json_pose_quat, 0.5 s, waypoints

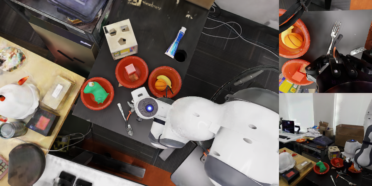R 485 132 75, 1 -1 -100, -31 95 -1, 16. Camera 482 174 1144, 7 -8 -99, -75 -67 1
{"arm": {"position": [0.485, 0.132, 0.075], "rotation": [0.006, -0.158, 0.987, -0.004], "gripper": 0.016}}

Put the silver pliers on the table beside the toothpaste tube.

{"arm": {"position": [0.499, 0.097, 0.103], "rotation": [-0.001, -0.099, 0.995, -0.001], "gripper": 0.000}}
